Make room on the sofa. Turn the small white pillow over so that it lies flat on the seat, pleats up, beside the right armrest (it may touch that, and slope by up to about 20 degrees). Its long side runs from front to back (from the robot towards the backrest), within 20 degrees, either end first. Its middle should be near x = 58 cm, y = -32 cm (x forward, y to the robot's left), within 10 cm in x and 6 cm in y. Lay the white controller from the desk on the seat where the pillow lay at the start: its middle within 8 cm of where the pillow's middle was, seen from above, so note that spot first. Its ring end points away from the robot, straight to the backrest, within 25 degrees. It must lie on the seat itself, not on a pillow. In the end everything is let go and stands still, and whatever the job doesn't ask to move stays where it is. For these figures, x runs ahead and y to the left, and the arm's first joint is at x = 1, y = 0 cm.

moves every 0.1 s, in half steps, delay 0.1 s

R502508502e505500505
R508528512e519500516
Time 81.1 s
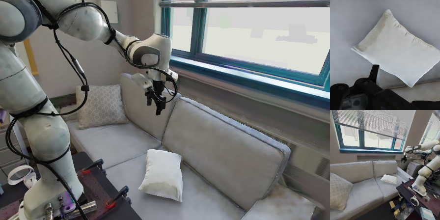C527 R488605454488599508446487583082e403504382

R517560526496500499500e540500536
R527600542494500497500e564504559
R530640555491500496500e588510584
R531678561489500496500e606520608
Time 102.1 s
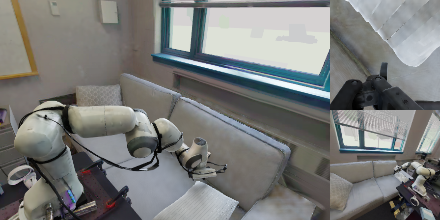C527 R562739474510598514401511493068e476607413

R496500501500500502510
hold
hold
hold
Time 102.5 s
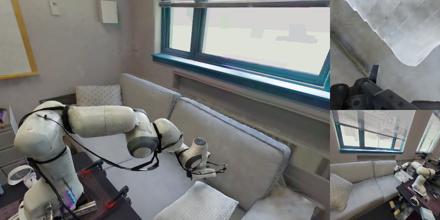C527 R561739474509598515401511493082e476607413

hold
hold
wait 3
R498488498
R495476495
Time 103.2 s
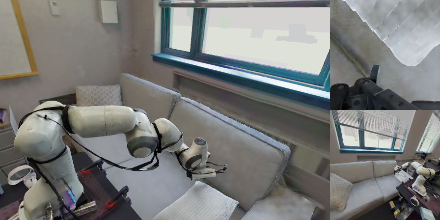C527 R561739474509599514401510493082e477606413

R487454491
R481434484
R477420479
R474414475
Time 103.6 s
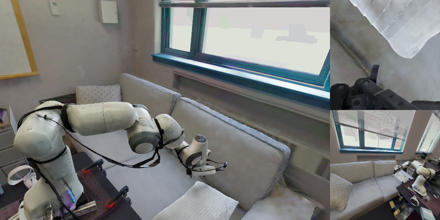C527 R560733475508599515401509493082e478600412

R477436473
R482462476
R488484479
R495498485
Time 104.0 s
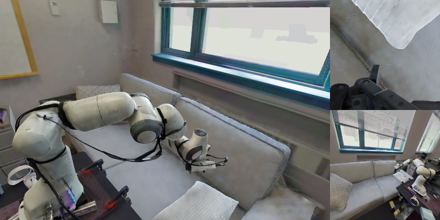C527 R557724473506599514400507493082e480588410

R500502490501498494500
R505502493502498492500
R505500495501500494500
R505498497
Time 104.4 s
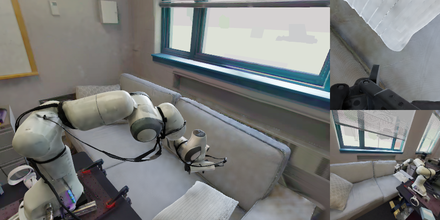C527 R556724472508599515401509493082e480586409

R504498499
R504498501
hold
hold
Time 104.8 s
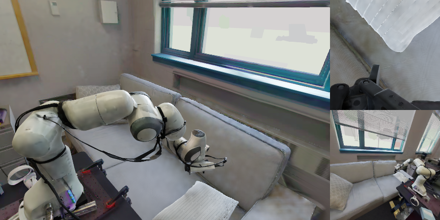C527 R557724472509599515401510493082e481585409

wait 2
R497500506e500500502
R488496518500496500500e496496509
R474490538498490500500e492488521
R455482563496484499500e487478538
R436472590494478501500e479466555
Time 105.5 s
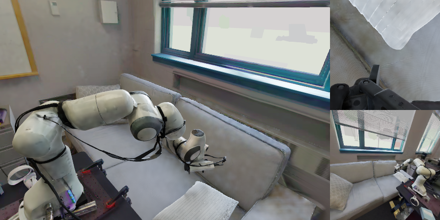C527 R555723474509599515401510491082e480585411

R414462608492472500500e470456570
R396454619488468500500e460444580
R375448623486464499500e451434588
R354442623482462499500e439424594
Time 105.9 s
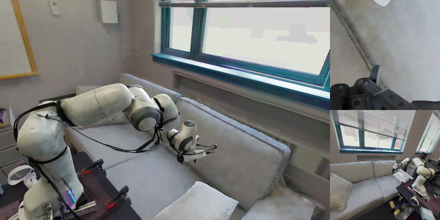C527 R543719492508599514403511477082e476580420

R334434623480458498500e424416598
R316428620478456498500e410408597
R297420614478452496500e396402594
R281414603479450494500e381396587
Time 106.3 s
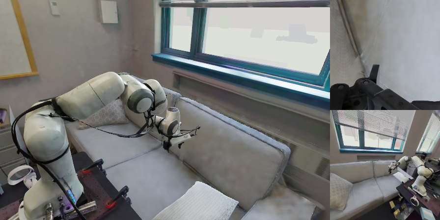C527 R517710515507599510411511455082e465570435

R265408589477450492500e367392578
R250402572477450492500e353388566
R239398556480448490500e342386551
R230394536480446488500e333384531
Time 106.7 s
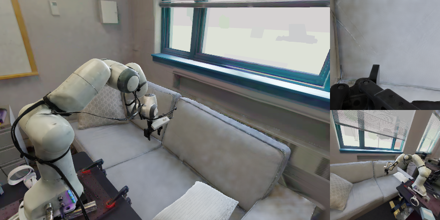C527 R480698533509599505427510432082e446556447

R313420507485464491500e380414512
R310418492485464491500e378414497
R299416478487460491500e374412480
R258406464486454489500e356406464
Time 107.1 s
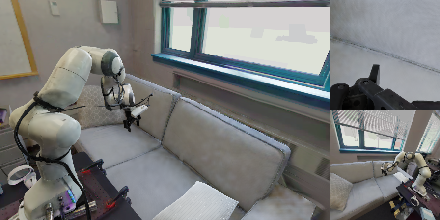C527 R442684538515599502448509415082e423542450

R313426464489464492500e388426468
R302418448489464492500e385422450
R298414429489460492500e389420432
R274406402490454490500e387414411
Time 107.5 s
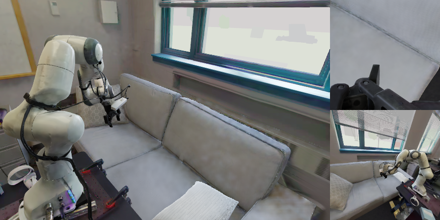C527 R412675535519598502466509406082e407532446

R330426419491466494500e416434427
R328424400493466495500e424432410
R332424380493464495500e436434398
R316420353493458495500e441432381
